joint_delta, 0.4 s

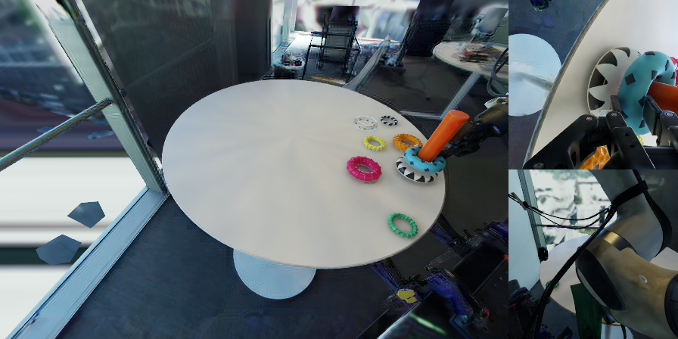R joints -28 20 -15 -133 51 116 -60, 401 -178 61, 22 67 -71, 26 66 70, 28. Camera 279 494 462, 60 -34 -72, -50 -87 0

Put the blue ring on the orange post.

R498514504506518518481485
